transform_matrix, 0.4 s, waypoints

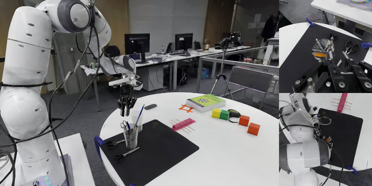R 395 119 165, -40 -58 -71, -59 75 -29, 25. Camera 132 -586 579, 42 83 -37, 89 -46 -3
matrix: -0.703 -0.590 -0.397 0.395 -0.304 0.754 -0.583 0.119 0.644 -0.289 -0.709 0.165; gripper: 0.025

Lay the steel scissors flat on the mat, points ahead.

matrix: -0.682 -0.611 -0.402 0.396 -0.267 0.719 -0.641 0.115 0.681 -0.331 -0.654 0.171; gripper: 0.026
